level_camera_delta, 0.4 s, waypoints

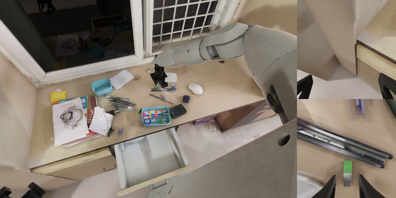R 70 834 671, 0 100 0, -93 0 -38, 32. L -513 712 -9, -69 60 39, 57 12 82, 89. Base. Head -57 57. Camera 866, 0 84 54, 100 0 0

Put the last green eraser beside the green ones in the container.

R500507499501501499501 L500500500500500499500 B500500500 E500500
